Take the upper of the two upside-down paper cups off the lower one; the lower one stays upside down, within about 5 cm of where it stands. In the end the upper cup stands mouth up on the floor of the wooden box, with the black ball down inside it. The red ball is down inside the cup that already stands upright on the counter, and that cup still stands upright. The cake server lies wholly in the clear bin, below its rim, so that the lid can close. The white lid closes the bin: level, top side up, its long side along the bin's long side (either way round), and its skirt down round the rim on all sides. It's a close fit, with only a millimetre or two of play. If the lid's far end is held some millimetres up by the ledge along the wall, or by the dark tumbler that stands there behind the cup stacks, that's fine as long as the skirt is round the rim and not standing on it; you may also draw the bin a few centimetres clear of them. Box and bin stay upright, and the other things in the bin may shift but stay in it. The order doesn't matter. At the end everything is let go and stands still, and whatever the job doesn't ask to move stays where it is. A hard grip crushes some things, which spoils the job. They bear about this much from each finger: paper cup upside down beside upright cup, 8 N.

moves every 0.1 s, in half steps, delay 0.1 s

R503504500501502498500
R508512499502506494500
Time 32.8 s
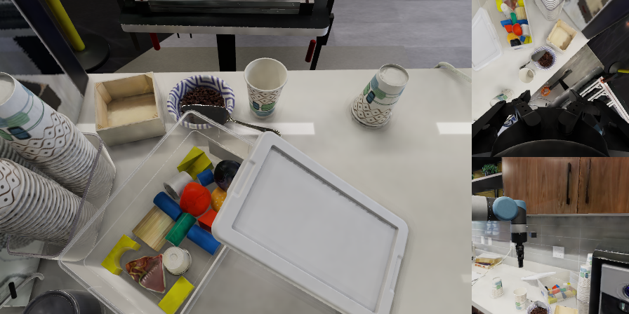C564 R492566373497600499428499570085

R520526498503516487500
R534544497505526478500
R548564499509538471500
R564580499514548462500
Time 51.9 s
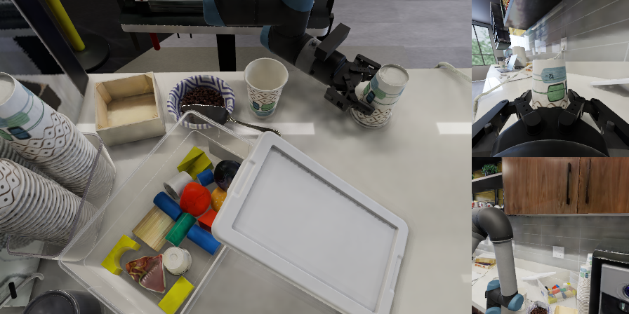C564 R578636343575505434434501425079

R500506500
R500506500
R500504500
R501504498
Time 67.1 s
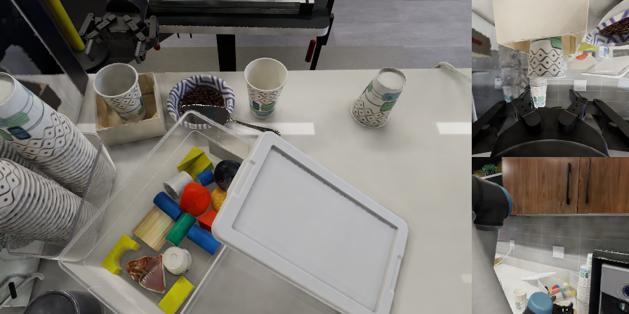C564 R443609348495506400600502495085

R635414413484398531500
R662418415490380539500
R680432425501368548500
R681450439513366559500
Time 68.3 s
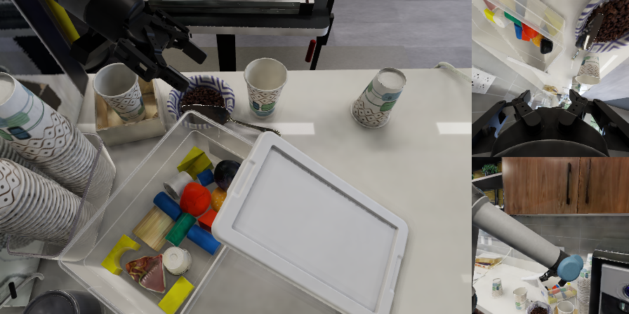C564 R485594326577553465518534592085

R506492481503492521500
R503494490501496511500
R504496495
R503496497
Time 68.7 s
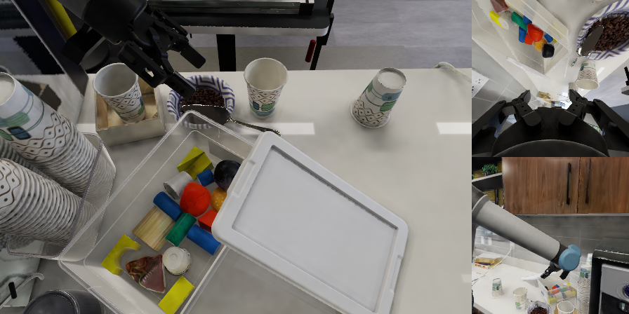C564 R486594323572563470510534594085

R503496500
R503496500
hold
hold
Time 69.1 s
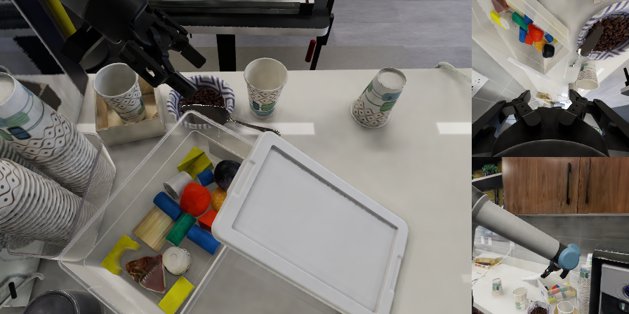C564 R486593322571564470509534594085

hold
R497512492502494504500
R493544468508480515500
R489588436518458531500
R487636402525438545500
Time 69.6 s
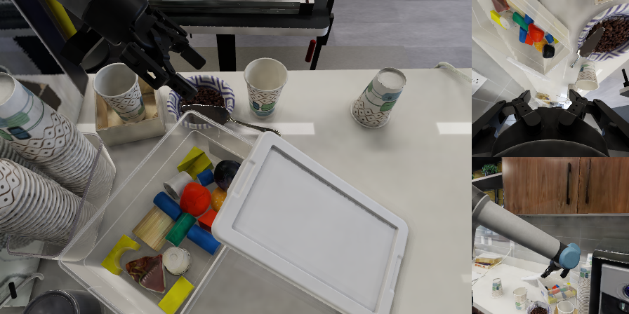C564 R486594321570566473505533594085

R487672376529424556500
R493684370527424557500
R498660388524436549500
R502616420515454534500
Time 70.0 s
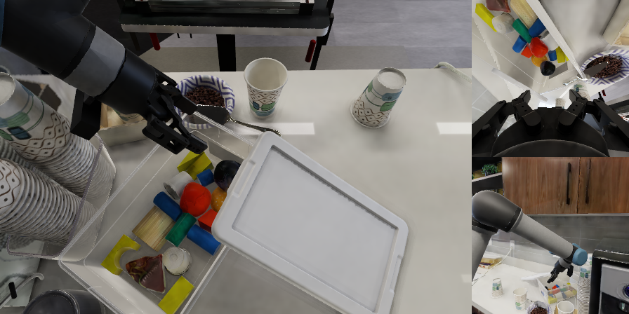C564 R484612308559581499473521594085

R502574452509472521500
R501542474505486510500
R502524488503492505500
R501516496
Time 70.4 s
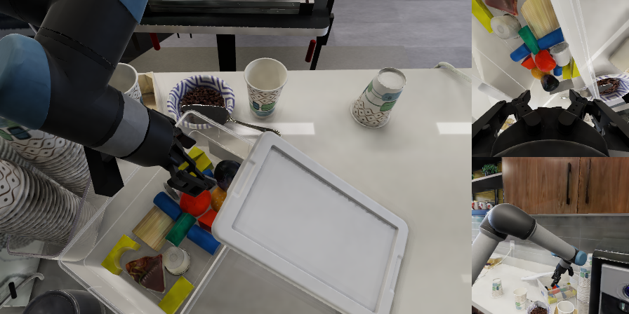C564 R484622300548587511458512590085

R501512498
R500508500
R499506502
hold
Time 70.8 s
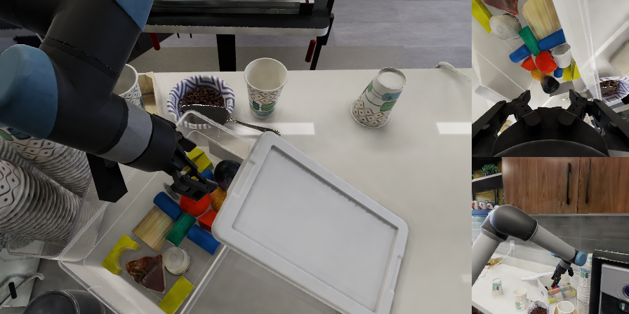C564 R484623300547587512456511589085

hold
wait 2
R520532504500500497500
R559592517501500496500
R580622523502500494500
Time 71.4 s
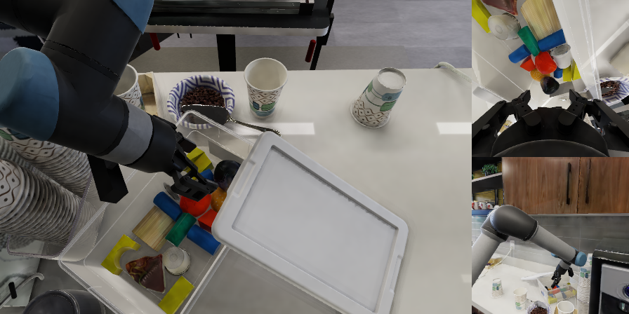C564 R485625300548587512456511589085

R573608523
R554578517
R532544512
R518522507
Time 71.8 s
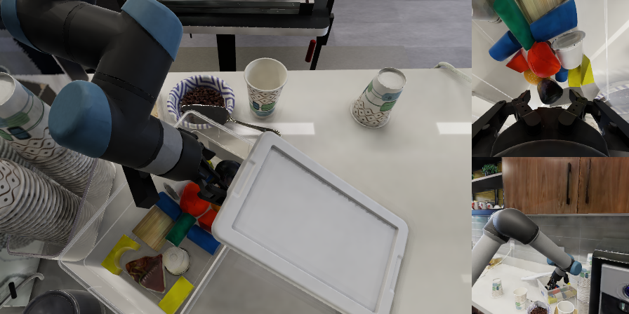C564 R493637302549586513456512589085

R510512503
R506506502
R504504501
hold
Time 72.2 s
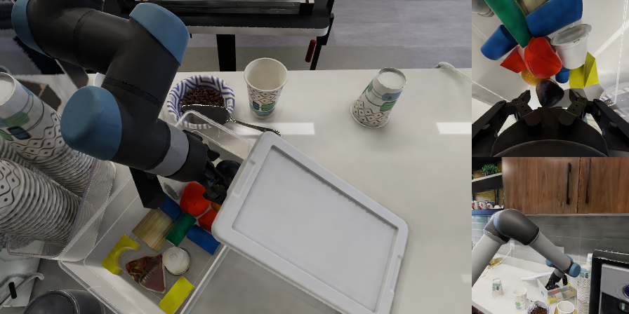C564 R494639303549586513456511589085

hold
hold
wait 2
R500500500500500500460
R500500500500500500460
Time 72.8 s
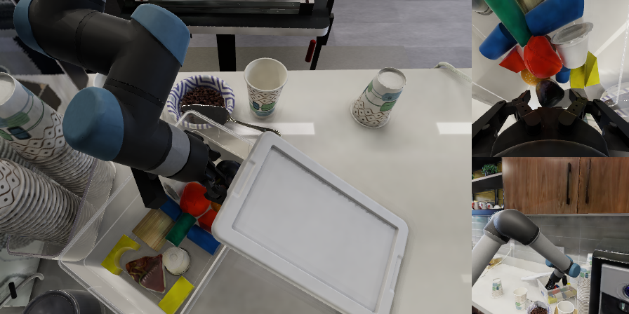C564 R495640303550586513456511589085

R500500500500500500460
hold
R500500500500500500460
R500500500500500500460
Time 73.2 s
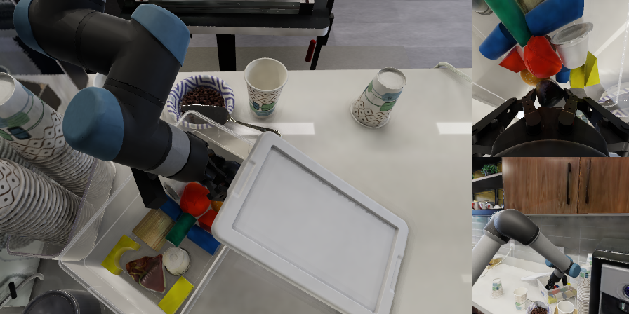C564 R495640303550586513456511589056

R500500500500500500460
R500500500500500500460
R478462495500500500460
R455424488
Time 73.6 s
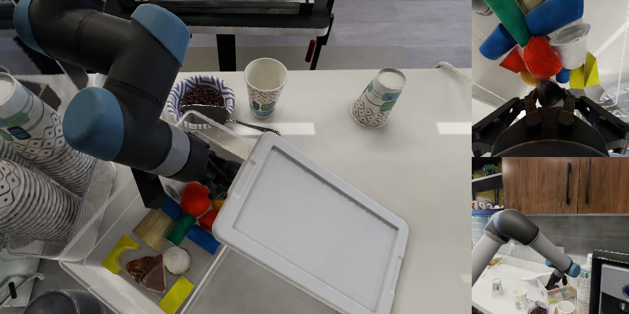C564 R495639303550586513456511589052

R454382487
R456350486
R465330489
R471320491
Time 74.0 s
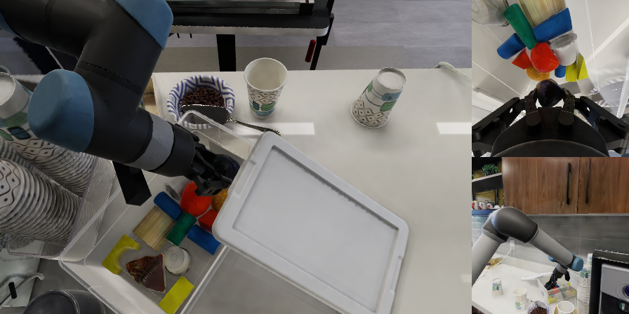C564 R490628302550585514456511589052

R478358495
R481356494
R483352496
R485382495
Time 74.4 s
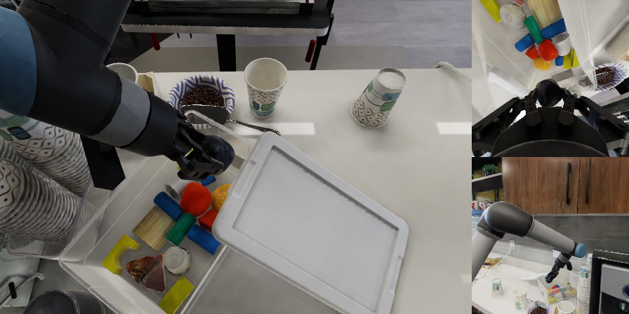C564 R488610301550585514456511589052

R488412498
R491446498
R494468500
R496482499
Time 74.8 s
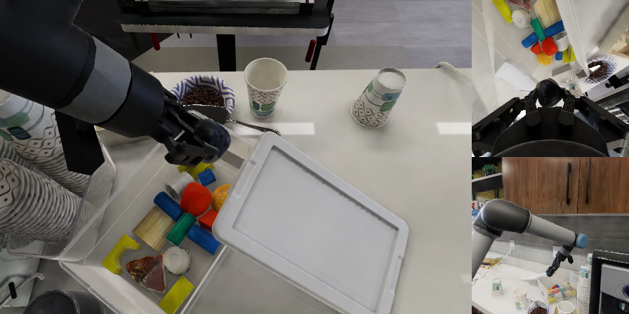C564 R487600301550585514456511589052

R496488499
R496490499
R497494500
hold
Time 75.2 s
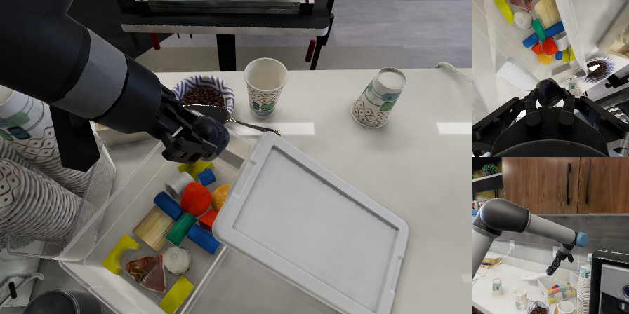C564 R486598301550586514456511589052

hold
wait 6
R485500511499498504490
R443492539493498515490
R387480580485498530490
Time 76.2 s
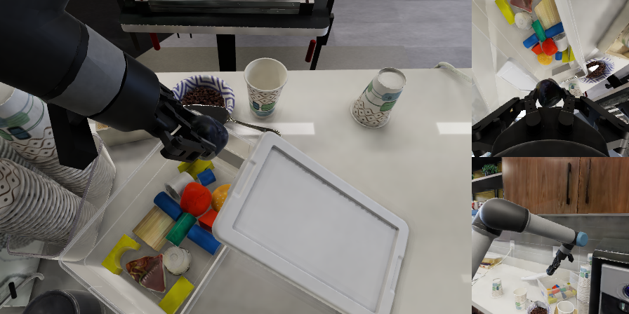C564 R485597301549586513456511589052

R329468630479498546490
R288460677476498559490
R326466651481498550490
R324466676484500555490
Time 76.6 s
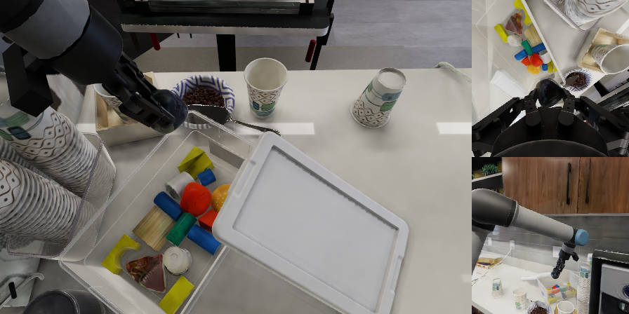C564 R468594314534594507453511588052

R336468686488500558490
R349472689490502558490
R380476663495502549490
R420484616497502534490
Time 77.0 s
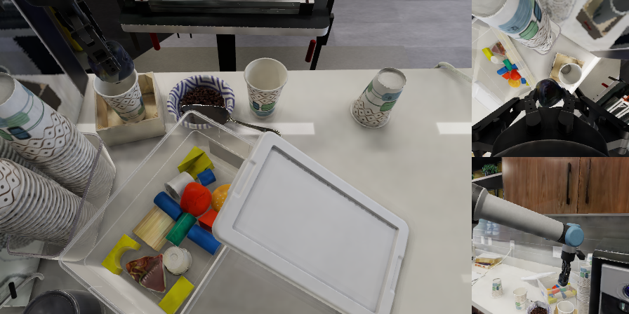C564 R447591335512599501451505587052

R453490570499502520490
R476494537499502510490
R489498519
R495498509
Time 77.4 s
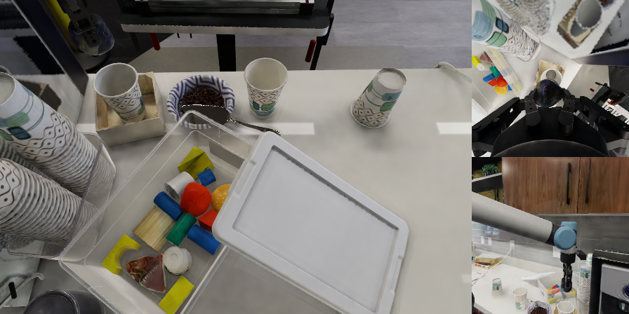C564 R440589346501600500452500588052

R496498505
hold
hold
hold
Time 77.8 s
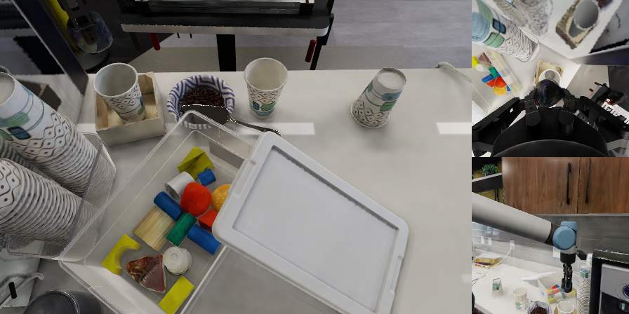C564 R439589347500600500452500588051

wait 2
R500518497
R497562495
R495616493
R498664496
R503684503
R508662506
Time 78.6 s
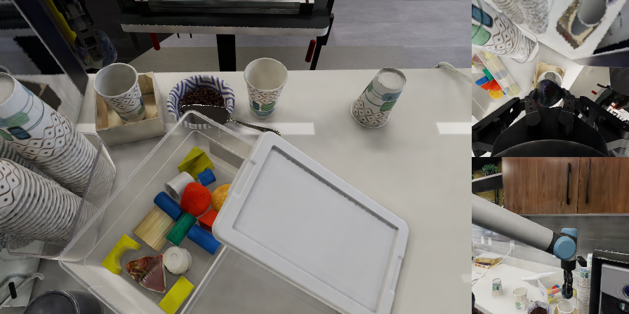C564 R439600347500600500452500588051

R509618508
R508574506
R506542505
R503522503
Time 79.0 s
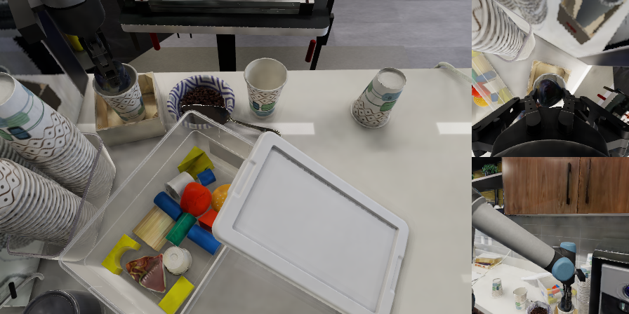C564 R439615347500600500452500588051

R503512503
R502506501
hold
hold
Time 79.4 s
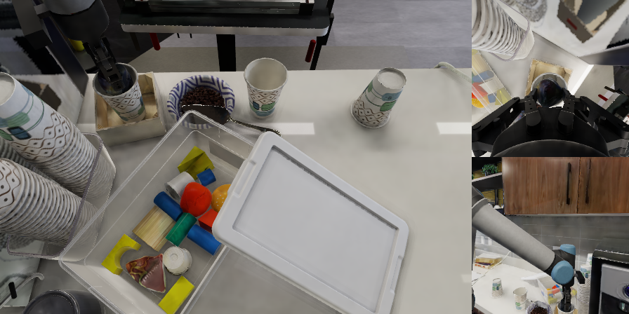C564 R440618348500600500452500588051

hold
R500496500500500500534
R500496500500500500534
R500496500500500500534
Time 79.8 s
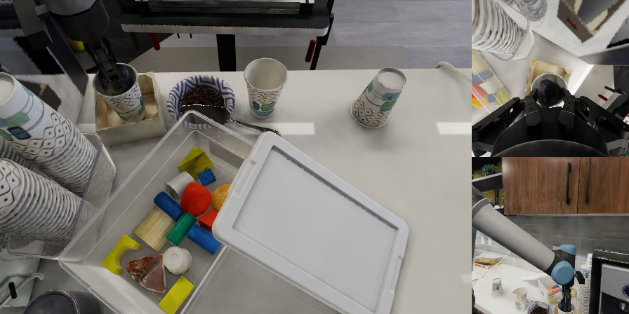C564 R440618348500600500452500588051

R498496499500500500534
R498496499499500502530
R498496499499500502516
R498486499
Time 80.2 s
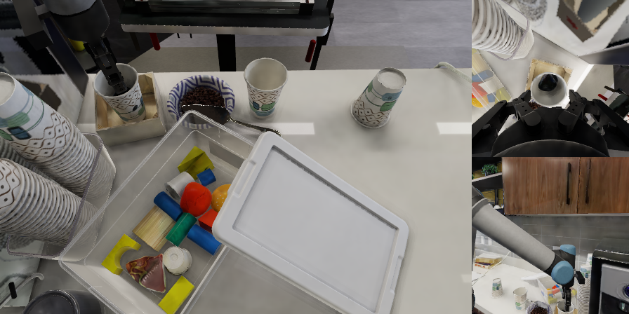C564 R440618348501600500452500588084

R498476499
R498438499
R500402500
R500412500
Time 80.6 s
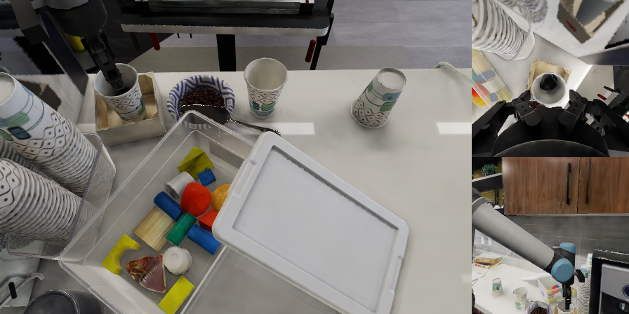C564 R440614348500600500452500588085

R500432500
R500460500
R500480500
R500492500
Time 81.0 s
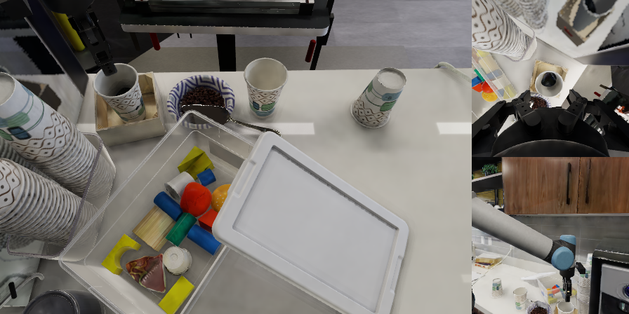C564 R440605347500600500452500588085

hold
hold
hold
hold
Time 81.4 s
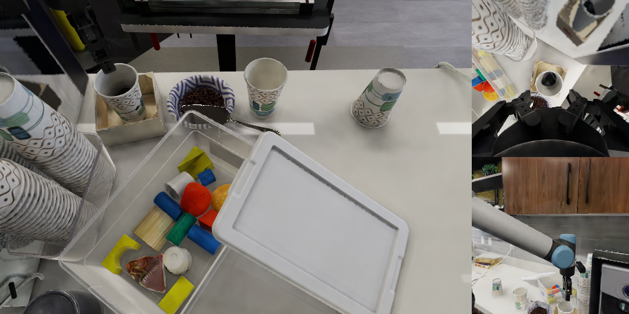C564 R440604347500600500452500588085

R502500494
R507498480500506500500
R514494456500512500500
R526492430501520498500
R539492402501526498500
R554490375501534498500
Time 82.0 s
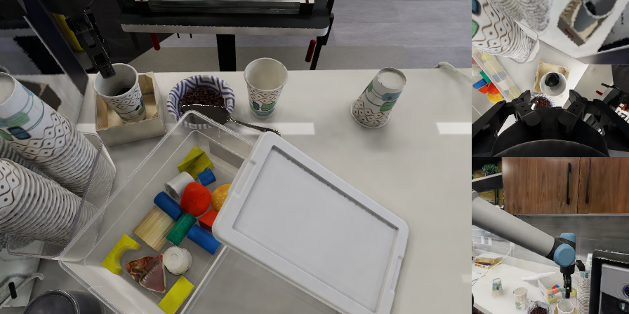C564 R441603343500600500456500590085

R571492355501538498500
R589492340500544500500
R604496331500546500500
R619498330500548500500
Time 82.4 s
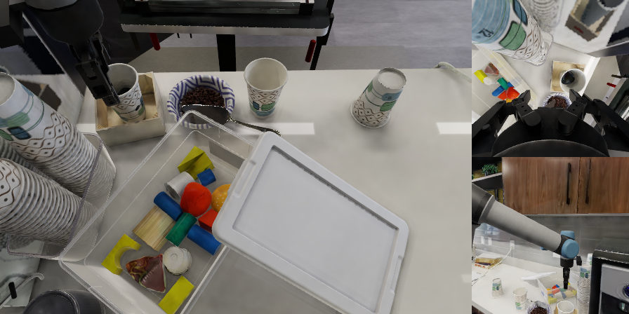C564 R448602327500600500470500595085

R629502334500548500500
R635506345501546498500
R635510360501542498500
R625512381501538498500
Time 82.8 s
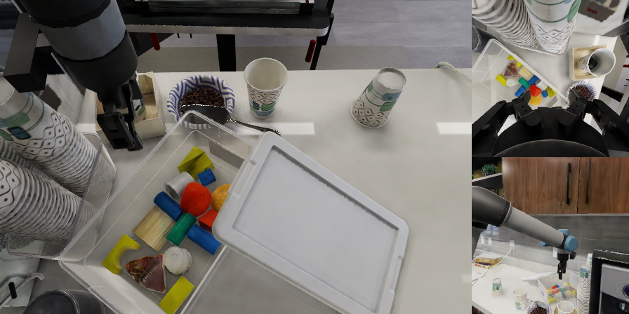C564 R463601306500600499490501599085

R609512403501530498500
R583510431501522498500
R556510456500514500500
R534508476500508500500
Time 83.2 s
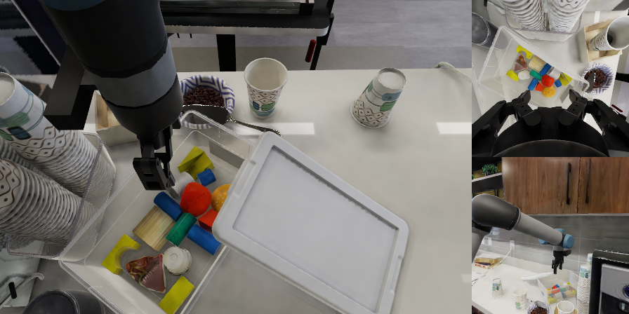C564 R476602294500600500503500600085

R519508487
R510506495
R505506497
R503506497
